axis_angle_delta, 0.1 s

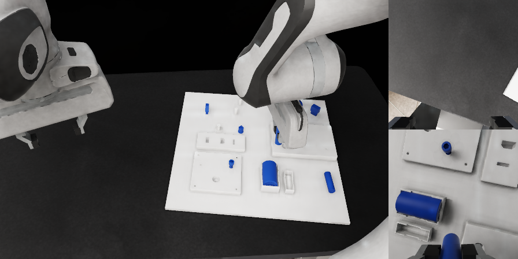R 453 -233 99, -12 -4 -99, 99 4 -12, 15. L 334 190 256, 0 -1 -100, 33 -94 0, 58. Camera -121 3 710, 70 -6 -71, -8 -100 0

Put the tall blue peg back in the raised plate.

right position: 1.7 -3.1 -1.5; rotation: 0.30 0.56 -0.77 5.0; gripper: 0.0
left position: 0.0 0.0 0.0; gripper: 5.8
